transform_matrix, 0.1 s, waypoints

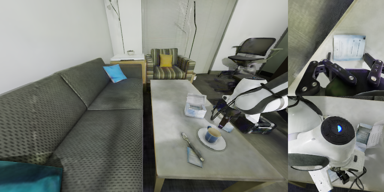R 588 -135 2, 0 0 -100, -45 90 0, 88. Camera 266 471 521, 83 -13 -54, -17 -99 -2
matrix: -0.895 -0.446 -0.003 0.588 -0.446 0.895 0.004 -0.135 0.001 0.004 -1.000 0.002; gripper: 0.088

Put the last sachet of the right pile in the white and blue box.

matrix: -0.894 -0.448 -0.002 0.589 -0.448 0.894 0.003 -0.133 0.000 0.003 -1.000 0.002; gripper: 0.061
